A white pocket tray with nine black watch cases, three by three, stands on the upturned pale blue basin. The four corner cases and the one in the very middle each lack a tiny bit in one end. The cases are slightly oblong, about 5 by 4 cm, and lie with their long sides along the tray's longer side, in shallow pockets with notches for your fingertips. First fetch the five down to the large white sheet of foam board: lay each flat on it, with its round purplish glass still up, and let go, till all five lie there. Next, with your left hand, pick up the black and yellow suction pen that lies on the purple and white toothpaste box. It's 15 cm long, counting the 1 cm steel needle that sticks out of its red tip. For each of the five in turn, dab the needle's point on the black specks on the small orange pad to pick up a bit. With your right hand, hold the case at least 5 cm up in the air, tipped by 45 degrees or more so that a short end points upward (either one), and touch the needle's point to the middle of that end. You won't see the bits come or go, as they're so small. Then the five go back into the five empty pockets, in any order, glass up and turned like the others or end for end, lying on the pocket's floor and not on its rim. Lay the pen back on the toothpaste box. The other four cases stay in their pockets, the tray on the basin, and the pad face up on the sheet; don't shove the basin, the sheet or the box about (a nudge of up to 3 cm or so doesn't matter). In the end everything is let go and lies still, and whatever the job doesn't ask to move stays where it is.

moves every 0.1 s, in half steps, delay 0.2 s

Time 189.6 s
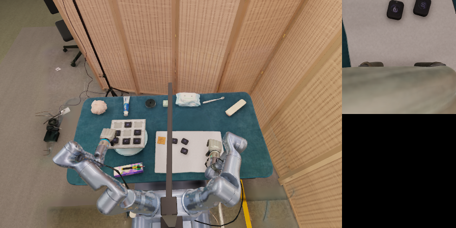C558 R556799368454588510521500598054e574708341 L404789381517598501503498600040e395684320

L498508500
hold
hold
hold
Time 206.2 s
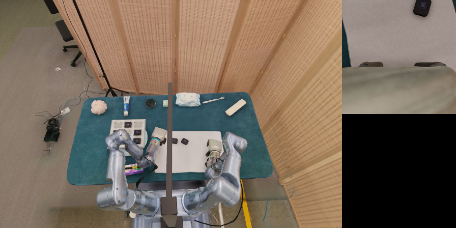C558 R556799368454588510521500598055e574708341 L479793384517598497529498596040e436697343

L434482514500492500490
L434482514500492500490
L434484514500490500490
L434486514500490500490
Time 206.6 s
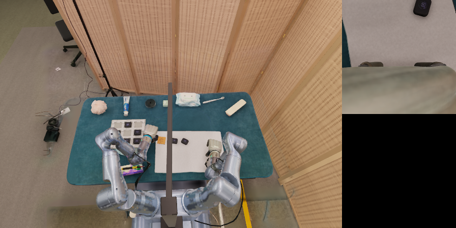C558 R556799368454588510521500598055e574708341 L465789387517598498523497597040e427692341

L434488514500492500490
L434490514498492500490
L432492514500492502490
L429496518500492502490
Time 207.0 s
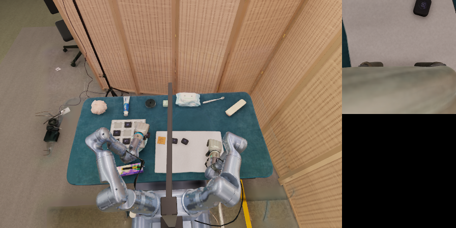C558 R556799368454588510521500598055e574708341 L452786390518598499517498599040e419687338

L431500516500492500490
L429500518500492500490
L431500516500492500490
L433502516502492502490
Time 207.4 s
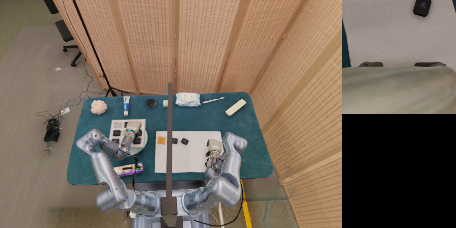C558 R556799368454588510521500598055e574708341 L439786393518598500511498599040e412685335

L444504513500492502490
L457502509500494500490
L465504509
L470508506500496500490
